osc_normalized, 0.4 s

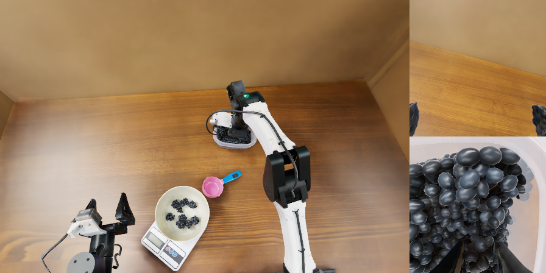R 516 -145 56, 18 2 -98, 96 -23 17, 21. L 246 259 195, 100 3 -8, 5 -97 25, 88. Camera 71 -4 865, 47 -2 -88, -7 -100 -1

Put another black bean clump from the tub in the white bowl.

[0.004, 0.000, 0.005, 0.001, -0.005, 0.000, 0.56, 0.000, 0.000, 0.000, 0.000, 0.000, 0.000, -1.00]
